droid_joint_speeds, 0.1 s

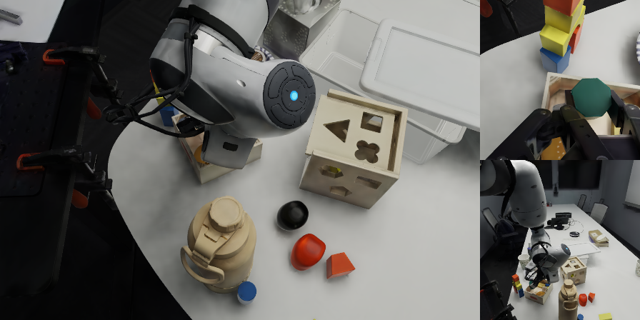R joints -38 43 23 -129 11 141 30, 390 11 85, -33 50 -80, 84 54 -1, 39. Camera 432 -387 663, 4 45 -89, 100 -7 1

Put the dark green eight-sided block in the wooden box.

[0.04, 0.13, -0.05, 0.08, -0.03, 0.04, -0.02, 1.00]
